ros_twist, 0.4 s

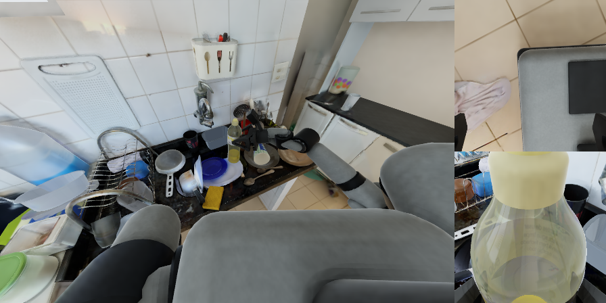R 482 30 258, 30 90 -30, 95 -32 -1, 58. L 183 207 -286, 31 -2 -95, -5 -100 0, 89. Base. Camera 62 59 609, 70 2 -72, -1 -100 -4

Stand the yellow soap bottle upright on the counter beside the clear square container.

right_twist: {linear: {x: -0.061, y: 0.086, z: -0.023}, angular: {x: 0.00, y: 0.01, z: 0.31}}
right_gripper: {position: 0.045}
left_twist: {linear: {x: 0.000, y: 0.000, z: 0.000}, angular: {x: 0.00, y: 0.00, z: 0.00}}
left_gripper: {position: 0.089}
cmd_vel: {linear: {x: 0.000, y: 0.000}, angular: {z: 0.000}}
